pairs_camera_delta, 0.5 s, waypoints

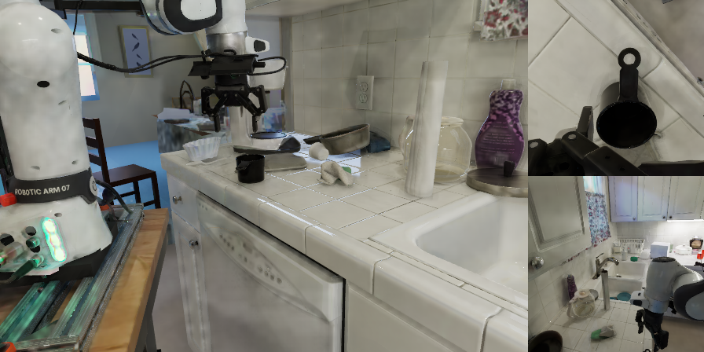R -64 -104 850, 7 91 41, -98 -2 21, 88. Camera 282, -4 -96 -28

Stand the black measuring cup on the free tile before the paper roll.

position x=+15 y=+81 z=+36 rotation rx=-0.2 ry=+0.2 rz=-0.1 grip=-39
